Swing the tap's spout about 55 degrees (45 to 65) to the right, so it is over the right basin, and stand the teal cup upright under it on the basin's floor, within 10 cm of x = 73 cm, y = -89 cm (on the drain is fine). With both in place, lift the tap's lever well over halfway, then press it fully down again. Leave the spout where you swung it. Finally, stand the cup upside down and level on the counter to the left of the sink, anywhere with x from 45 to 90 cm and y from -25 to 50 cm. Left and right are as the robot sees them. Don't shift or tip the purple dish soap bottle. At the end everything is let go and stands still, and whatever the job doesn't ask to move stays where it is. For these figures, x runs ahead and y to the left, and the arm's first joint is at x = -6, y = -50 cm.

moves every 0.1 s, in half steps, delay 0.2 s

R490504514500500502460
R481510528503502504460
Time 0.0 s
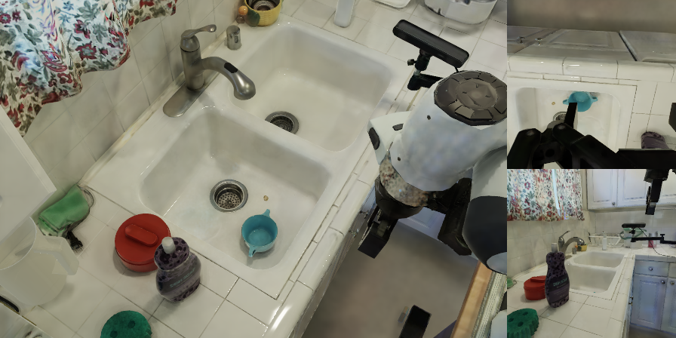C556 R549671338496599510452506413089e665587294

R455524565506504509460
R433538602509506515460
R417550633511506516460
R408558649513506516460
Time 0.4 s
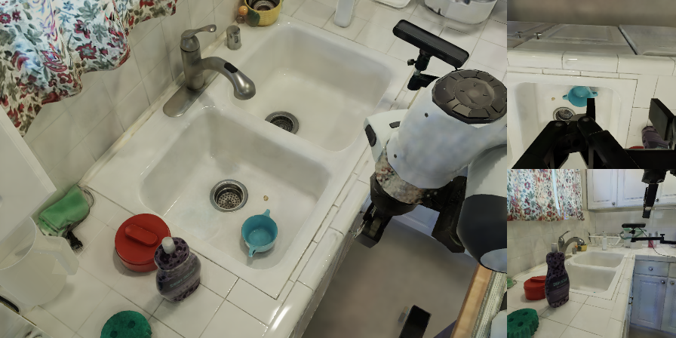C556 R544673342491599512450505414048e661586295

R400558655513506516464
R396556653513506518480
R392550654513506518491
R390550654513506518500
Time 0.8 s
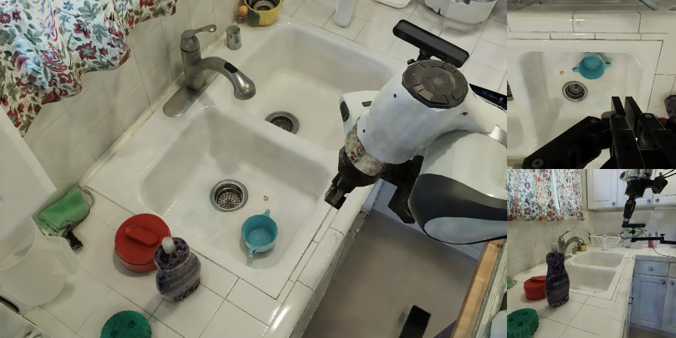C556 R531681363481596518446505416001e646583302

R390548654513506518500
R388550655513506518500
R389550657514508520500
R387552657514508520500
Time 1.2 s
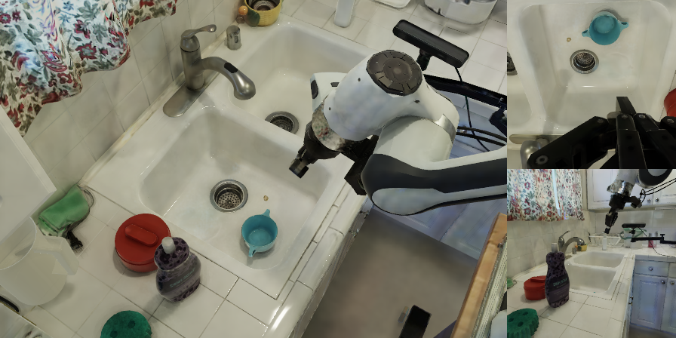C556 R517689384471593525443504418000e629582315

R386552655514510522500
R386552655514510522500
R386550655514510522500
R384550656514508522500
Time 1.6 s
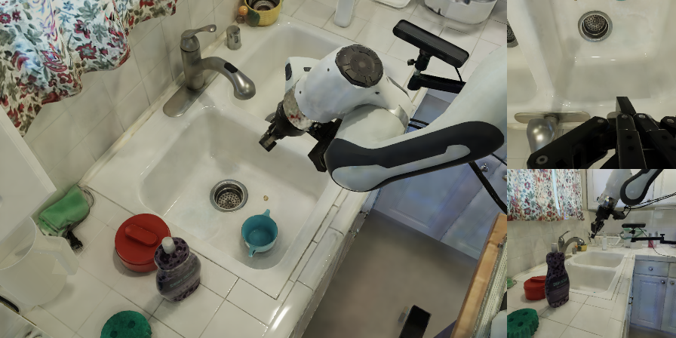C556 R505696403464588531440503420000e614587328

R386548655514508522500
R388548655514508522500
R425540644511508518500
R459532632511508516500
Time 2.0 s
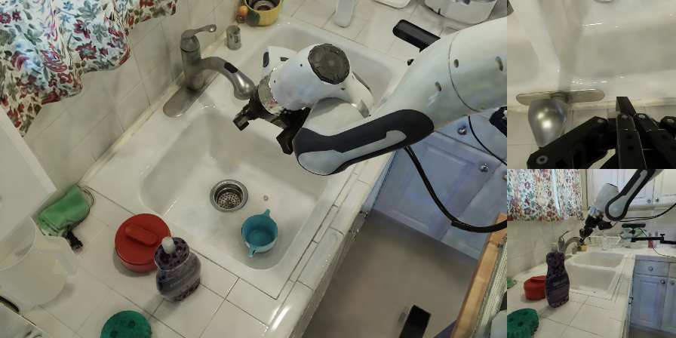C556 R489705426456581538436501423000e598600343

R505516615508506513500
R535502601508506511500
R555490589507504507500
R564486582507502507500
